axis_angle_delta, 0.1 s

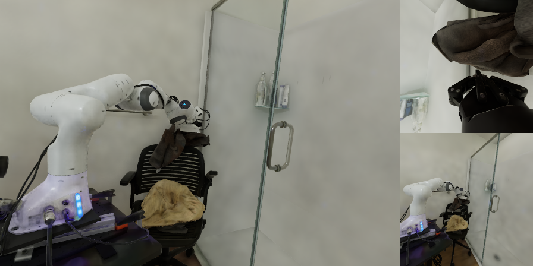R 917 315 359, 76 42 -50, -48 88 -1, 0. Camera -196 -744 518, 73 67 -12, 68 -73 7

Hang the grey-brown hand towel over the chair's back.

position: 0.0 0.6 -1.0; rotation: 0.00 0.83 0.56 1.8; gripper: 0.0
